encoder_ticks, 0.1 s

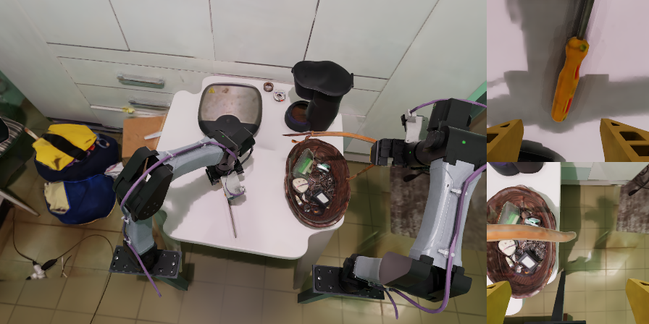R joints -14 78 98 -84 -6 -12, 273 -361 312, 44 0 -90, -1 -100 0, 93. L joints -39 108 76 -54 -8 111, 294 98 66, 14 6 -99, -50 87 -2, 58. Camera -138 8 965, 48 3 -88, 9 -100 1
1891,2934,3158,1089,1982,1911,93,1600,3282,2918,1437,1962,3310,58

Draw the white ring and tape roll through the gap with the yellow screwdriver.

1891,2934,3158,1089,1982,1911,93,1595,3289,2915,1438,1947,3339,57
